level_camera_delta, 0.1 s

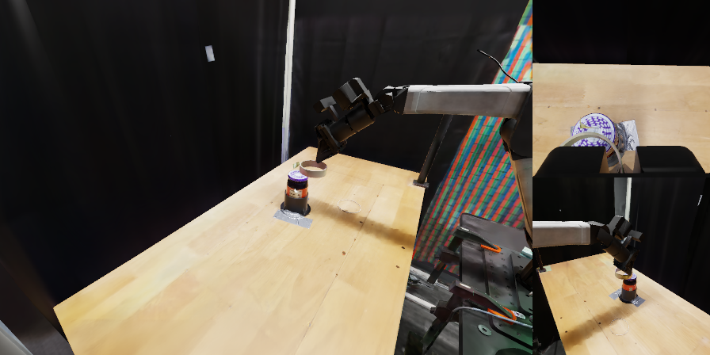R 172 283 625, -61 68 41, 57 0 82, 2. Camera 467, 0 49 87, 100 -1 0

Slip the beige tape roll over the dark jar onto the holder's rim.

R472508519499501499498
